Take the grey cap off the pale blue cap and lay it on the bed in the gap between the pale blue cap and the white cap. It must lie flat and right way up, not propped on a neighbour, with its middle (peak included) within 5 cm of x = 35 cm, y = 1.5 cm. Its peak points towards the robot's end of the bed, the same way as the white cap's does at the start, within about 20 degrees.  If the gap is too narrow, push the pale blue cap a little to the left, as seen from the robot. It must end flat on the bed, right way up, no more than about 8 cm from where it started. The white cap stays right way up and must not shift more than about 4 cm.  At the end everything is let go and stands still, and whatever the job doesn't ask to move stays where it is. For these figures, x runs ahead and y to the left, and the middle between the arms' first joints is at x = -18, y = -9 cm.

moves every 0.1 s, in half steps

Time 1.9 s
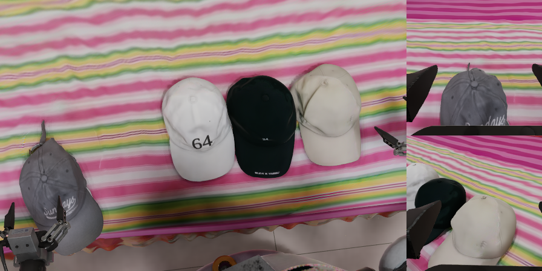C574 R601772340434529569572500569099e611752208 L409776296488529595599498513098e458744145

L500512504492494497460
L499522508484490496460
L505526517477486494460
L501532520472482494467
L504530523472484494480
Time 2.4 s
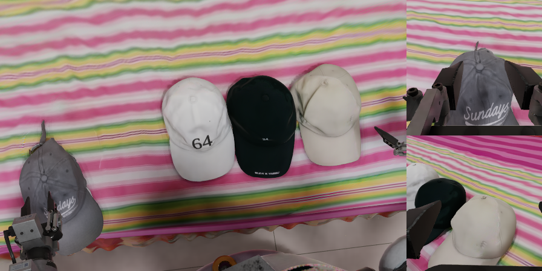C574 R601772340434529569572500569099e611752208 L408785298478548585596497527043e455748150

L505532521473484492490
L504532523473482492500e445522552
L504534523473482492500e356470543
L504528518476488495500
L500528511477490498500
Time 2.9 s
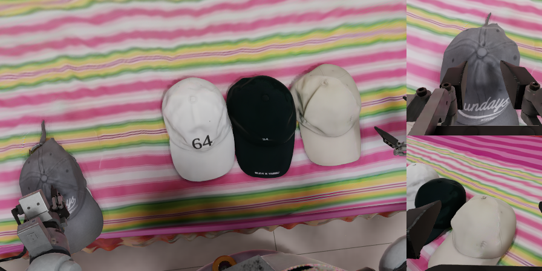C574 R601772340434529569572500569099e611752208 L408794302470569566591498542038e435748162

L502518507488494498500e439480533
L499504504e472486511
hold
hold
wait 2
L491520518
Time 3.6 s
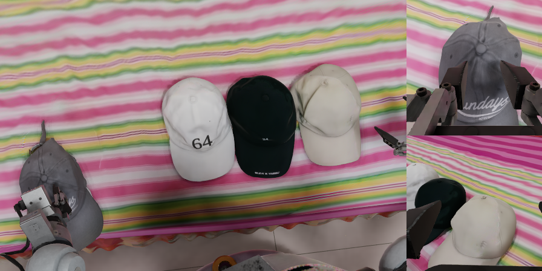C574 R601772340434529569572500569099e611752208 L408795303470571564590500543038e428746166

L482540536
L481544534e465496538
L484538526e458484532
L486524516
L491518512
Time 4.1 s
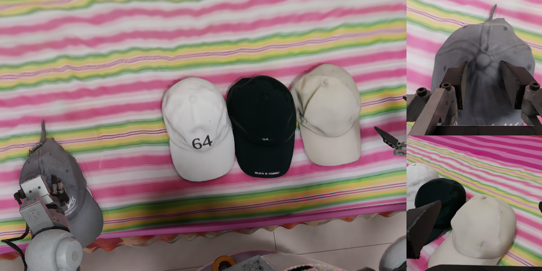C574 R601772340434529569572500569099e611752208 L404803310469571564590500544038e422745173

L497508508500498500463e479486511
L501502503500498500463e480486508
L500500500499502502475
L500500500500502500485
L500498500500500500485
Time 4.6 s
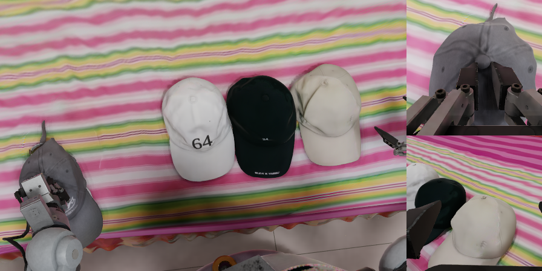C574 R601772340434529569572500569099e611752208 L404804311469571563590500544016e419743174

L500498500500500500485
hold
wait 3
L500478500
L500456500
L499420504e462462505
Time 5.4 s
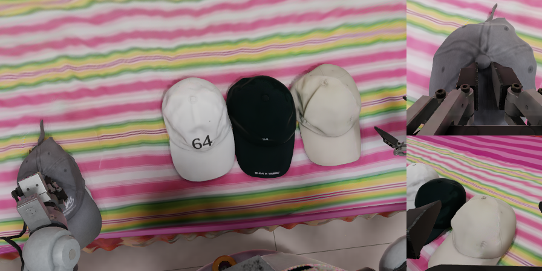C574 R601772340434529569572500569099e611752208 L404799310470572563590499544016e418742175

L500398504e450450507
L510384514
L523390519502504501490
L543408539504510501490e461478547
L559424554504514501490e450466567
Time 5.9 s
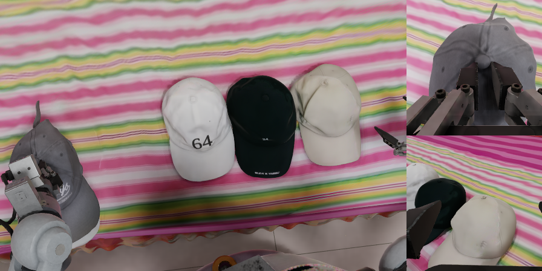C574 R601772340434529569572500569099e611752208 L410774315472571564591499540016e409735182

L575460562500516500490
L581480568501514503490
L586496568500514500490
L584500567500514500490e491504593
L579504568500514500490e498506591
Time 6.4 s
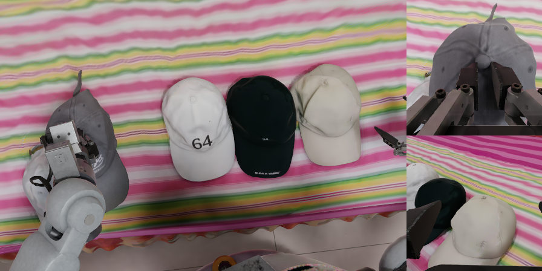C574 R601772340434529569572500569099e611752208 L431770332480571568596500528016e405737204

L582510567500514500490
L571536561499512502490
L563562553499512502490e511506557
L541592532496506499490e498494533
L516602519
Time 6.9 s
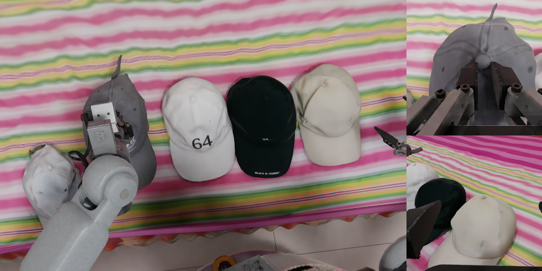C574 R601772340434529569572500569099e611752208 L447783345487570570598499519016e408740219

L507600505
L503592497
L499570497e492490504
L499556497e488484508
L496534500
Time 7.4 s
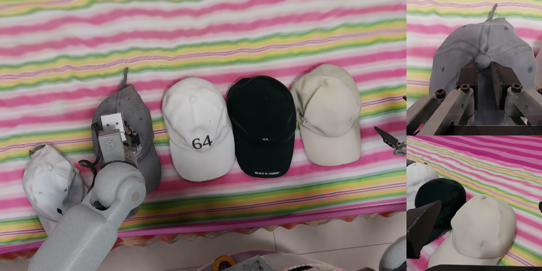C574 R601772340434529569572500569099e611752208 L448801345487571569598499520016e409741219

L496524499
L500512500
L501510498
L501508496
L503508497
L503508497
L503508497e495494502
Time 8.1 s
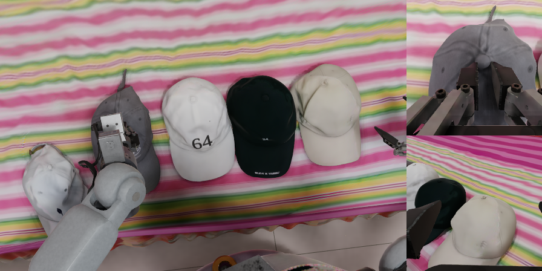C574 R601772340434529569572500569099e611752208 L448803346486571569598500520016e409741219

L501506496e495494502
hold
hold
hold
L498498499502500501522
L498498499502500501522
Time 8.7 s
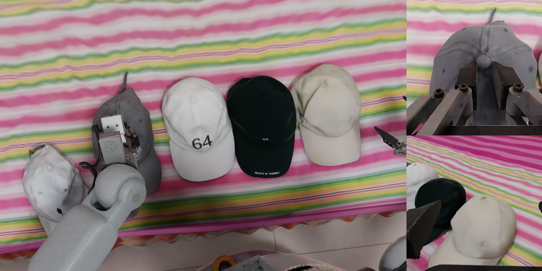C574 R601772340434529569572500569099e611752208 L447803345486571569598500520025e408740219

L502500501500500500518
L504500501500502500505
hold
hold
hold
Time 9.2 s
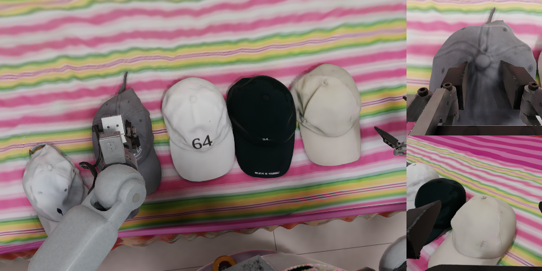C574 R601772340434529569572500569099e611752208 L448803345487571569598500519036e408740219

L503476486500500500513
L506454472500500500513
L514424456503500499534
L516408444501500498528
L519408447501502498540e470458478
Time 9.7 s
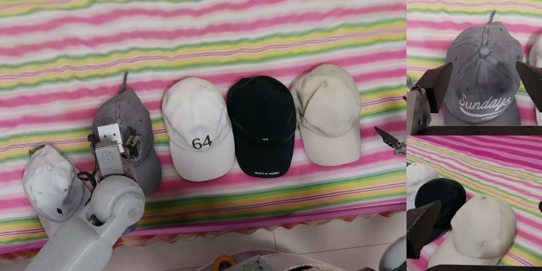C574 R601772340434529569572500569099e611752208 L448789335486572568598500520075e404735214

L519416456504502500529e471456485
L513452475502502501518
L512484492500504500506
hold
hold
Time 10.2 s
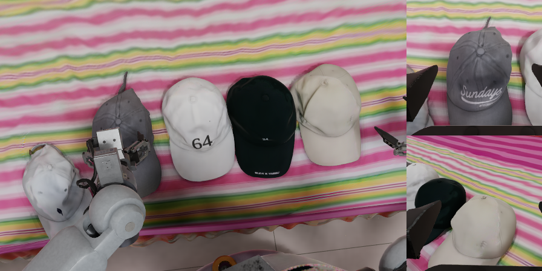C574 R601772340434529569572500569099e611752208 L450781331486571569598500519098e401730212

hold
hold
hold
hold
hold
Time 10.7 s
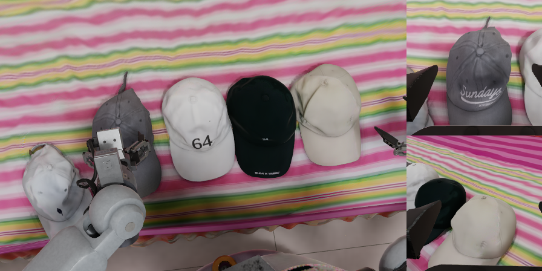C574 R601772340434529569572500569099e611752208 L450781331487571569598500519098e401730212

hold
hold
hold
hold
hold
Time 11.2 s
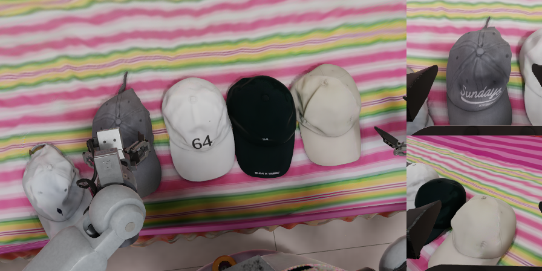C574 R601772340434529569572500569099e611752208 L450781331487571569598500519098e401730212

done
